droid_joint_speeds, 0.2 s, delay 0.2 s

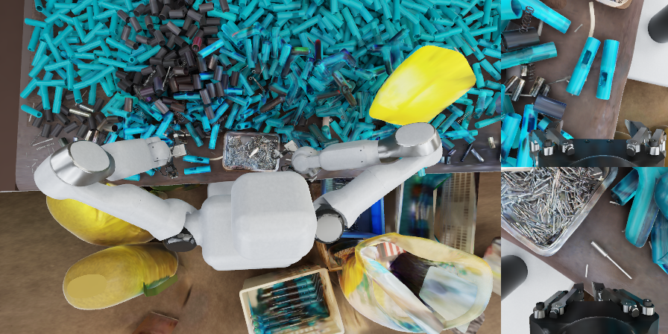R joints -134 -35 63 138 128 -28 49, 205 -195 56, 0 0 -100, 55 -83 0, 12. L joints 90 58 -17 -135 -71 17 12, 241 311 128, 0 1 -100, -97 -23 0, 87. Camera 59 11 1407, 12 -1 -99, -5 -100 1

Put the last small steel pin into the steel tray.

[-0.22, -0.11, 0.06, -0.15, 0.11, 0.31, 0.04, 0.87, 0.00, 0.00, 0.00, 0.00, 0.00, 0.00, 0.00, 0.00]
